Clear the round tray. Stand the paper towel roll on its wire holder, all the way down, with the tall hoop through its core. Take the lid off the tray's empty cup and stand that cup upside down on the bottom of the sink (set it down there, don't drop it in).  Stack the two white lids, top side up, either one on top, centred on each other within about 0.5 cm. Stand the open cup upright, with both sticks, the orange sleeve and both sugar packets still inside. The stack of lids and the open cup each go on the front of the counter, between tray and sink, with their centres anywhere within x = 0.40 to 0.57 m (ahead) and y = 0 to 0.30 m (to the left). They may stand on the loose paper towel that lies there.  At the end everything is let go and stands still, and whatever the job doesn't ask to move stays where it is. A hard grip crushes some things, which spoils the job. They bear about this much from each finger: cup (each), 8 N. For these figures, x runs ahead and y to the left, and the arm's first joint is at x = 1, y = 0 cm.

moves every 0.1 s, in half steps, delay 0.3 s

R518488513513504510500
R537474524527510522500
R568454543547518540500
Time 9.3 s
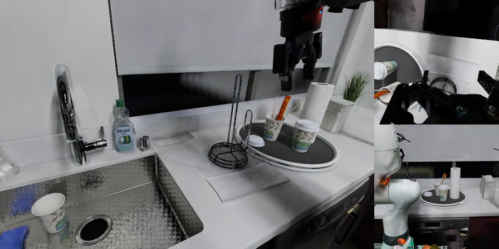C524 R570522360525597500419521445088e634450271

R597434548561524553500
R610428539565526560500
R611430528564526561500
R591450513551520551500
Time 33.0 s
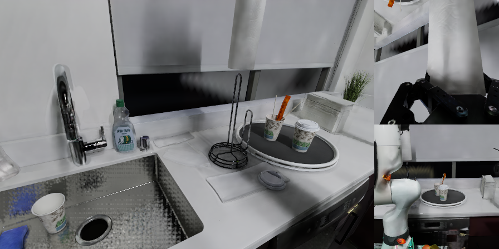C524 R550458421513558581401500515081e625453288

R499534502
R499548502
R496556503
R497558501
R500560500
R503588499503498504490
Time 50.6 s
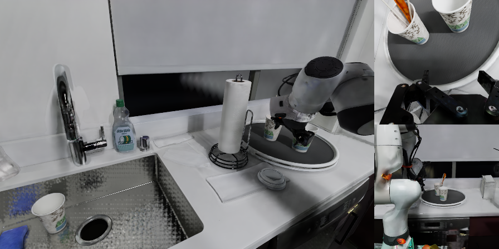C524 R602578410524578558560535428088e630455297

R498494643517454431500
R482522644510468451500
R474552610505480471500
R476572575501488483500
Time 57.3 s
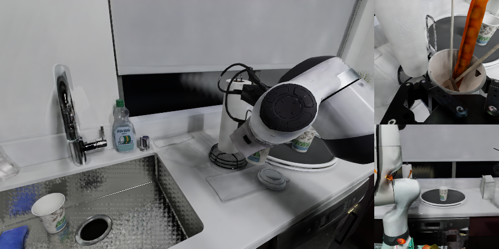C524 R562566381529553579594501465080e622454285

R450584479510508494500
R482590491509508495500
R502578501509506495500
R508558506512504494500
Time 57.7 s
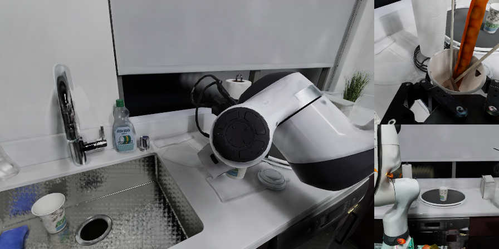C524 R544574371529554579594501465080e610458289

R507538508513502495500
R506528510513500495500
R509510509513500495500
R509496509513500495500
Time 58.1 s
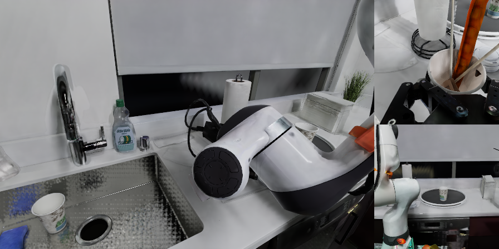C524 R542589370532555577593499463080e600465295

R509484509513500495500
R509478509515500496500
R510476507515498496500
R511476505513498495500
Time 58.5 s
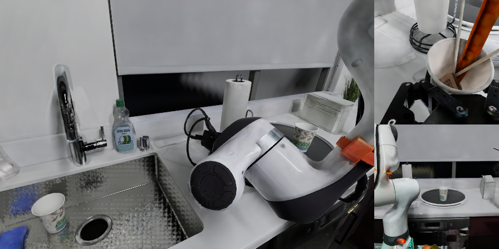C524 R542594370532555577593499462080e597468297

R511482501511498496500
R510488498507500499500
R509492495
R508496497
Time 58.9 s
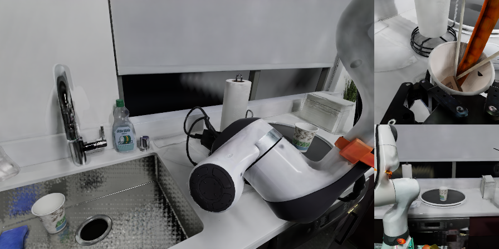C524 R542592371533552579593499462080e597468297

R505496498
R504496500
R503494499
R503494499
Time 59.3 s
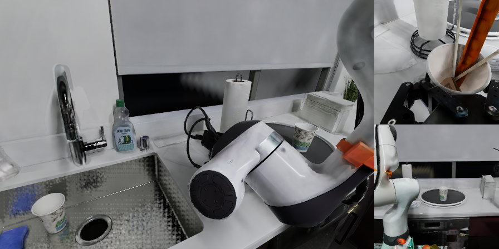C524 R543592371533550580593500462080e596468296

R501494498
R501496498
hold
hold
